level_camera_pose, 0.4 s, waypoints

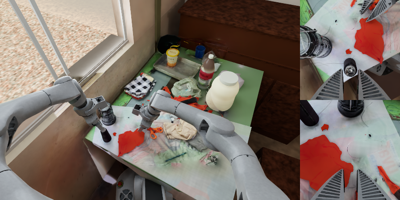R -83 995 587, -32 94 12, 36 0 93, 30. L -289 880 529, 14 99 7, 55 -1 -84, 34. Camera 1025, -2 78 63, 100 2 0
R479749397468594512536500593030 L428720382514599507555499416034

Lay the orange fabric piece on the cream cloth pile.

R479751396468594512536500593000 L424716380513599507555499417036
